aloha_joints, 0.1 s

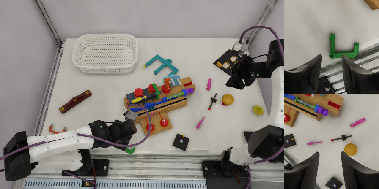R joints -17 82 92 -78 -41 -53, 293 -296 265, 45 55 -71, 72 -69 -7, 44. L joints -66 57 34 -45 -18 -35, 106 146 55, 42 -21 -88, -46 -89 -1, 39. Camera -182 46 958, 50 1 -86, 1 -100 -1
[-1.159, 0.996, 0.589, -0.783, -0.311, -0.608, 0.43, -0.300, 1.431, 1.608, -1.368, -0.720, -0.931, 0.48]

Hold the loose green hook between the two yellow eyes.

[-1.159, 0.996, 0.589, -0.783, -0.311, -0.608, 0.44, -0.300, 1.432, 1.607, -1.364, -0.718, -0.931, 0.49]
